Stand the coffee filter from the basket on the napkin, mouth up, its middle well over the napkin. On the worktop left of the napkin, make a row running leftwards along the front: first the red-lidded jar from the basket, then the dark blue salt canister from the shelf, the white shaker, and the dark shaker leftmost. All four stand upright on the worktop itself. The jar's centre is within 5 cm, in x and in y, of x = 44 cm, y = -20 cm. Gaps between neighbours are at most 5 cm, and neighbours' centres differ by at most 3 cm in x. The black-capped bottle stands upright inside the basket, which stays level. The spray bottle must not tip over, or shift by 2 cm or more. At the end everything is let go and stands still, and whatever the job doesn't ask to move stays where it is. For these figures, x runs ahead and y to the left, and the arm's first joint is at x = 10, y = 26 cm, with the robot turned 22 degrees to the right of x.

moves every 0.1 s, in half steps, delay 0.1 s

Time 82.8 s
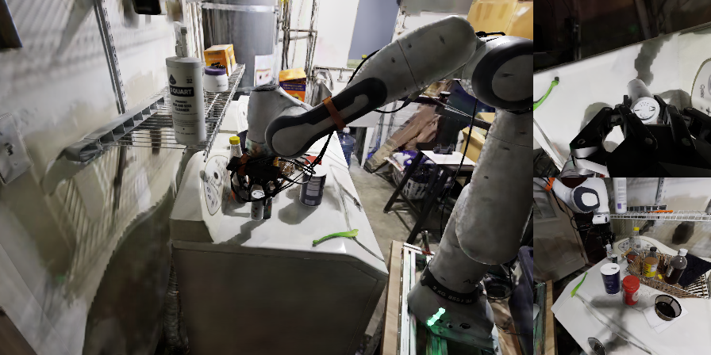C531 R498630419499600503405498532042e603519380

R509482489493500496490
R508482491493500496490
R506482490495500497490
R503482490
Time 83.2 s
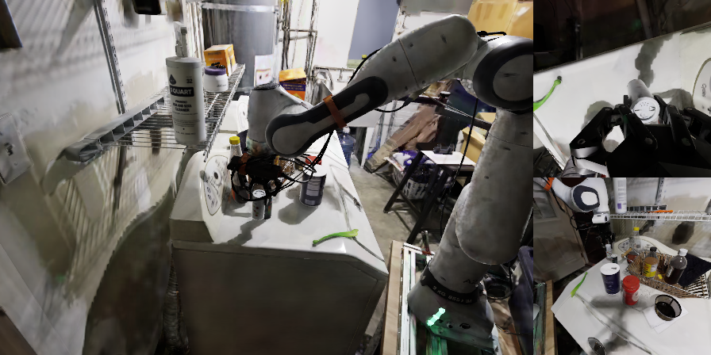C531 R499630419500600502405499532042e604519380

R502486492
R501490494
R502496497
hold
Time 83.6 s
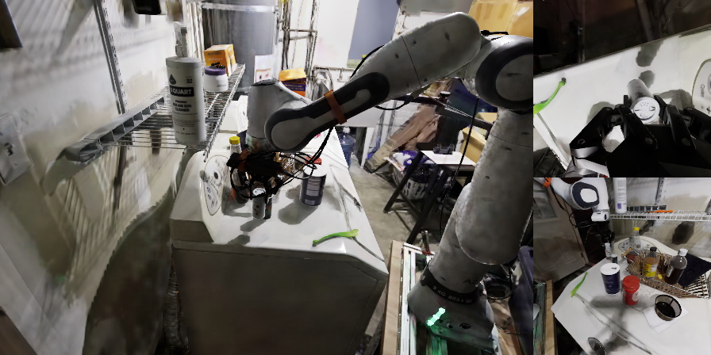C531 R499628418500600501406500533042e604519379

hold
hold
hold
hold
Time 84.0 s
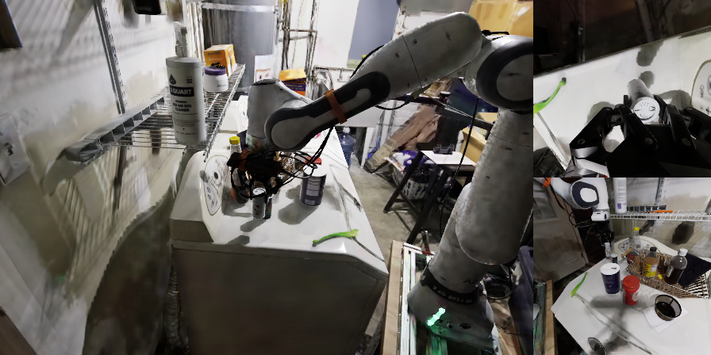C531 R499627418500600501405500532042e605519379

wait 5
R511488504500496500490
R523472508500494500490
R556434522500484500490
R587400533500476500490
R626394546501472503490
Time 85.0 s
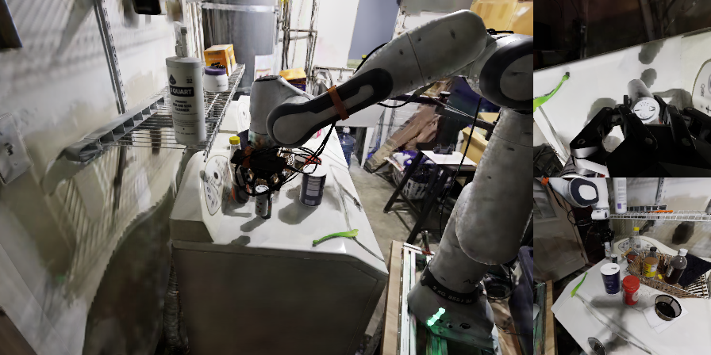C531 R502624420501600500404501527042e608518378

R651402553501470503490
R668462553501472503490
R671516551502474501490
R657576543502482501490
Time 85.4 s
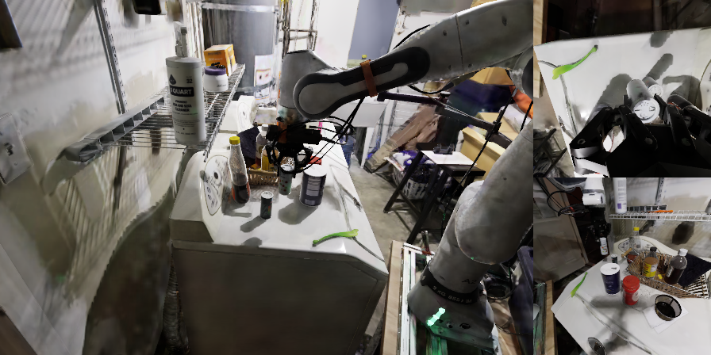C531 R522611429501600499401501513042e622515371

R639612539503490502490
R607624535505494503490
R586620530505496503490
R552602522508498502490
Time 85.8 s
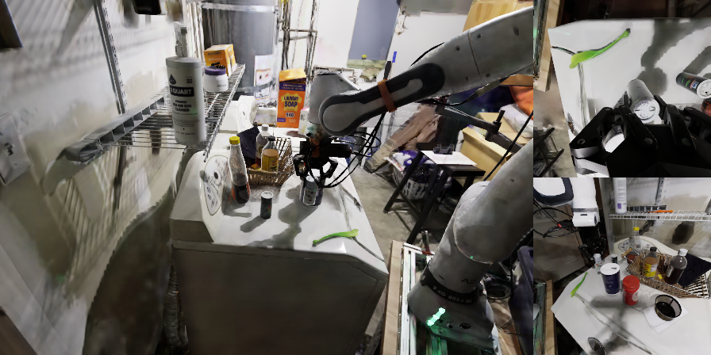C531 R543627435501600497400501508042e629515368

R526588519508498502490
R506564517509498500490
R499548518509496500490
R496528519509496500490
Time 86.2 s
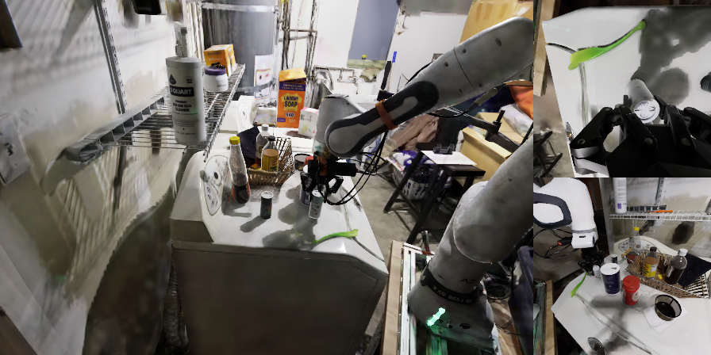C531 R548639435500600497400500508042e628515370

R496514519509498500490
R496504519507498499490
R496500519507498499490
R496500519507498499490
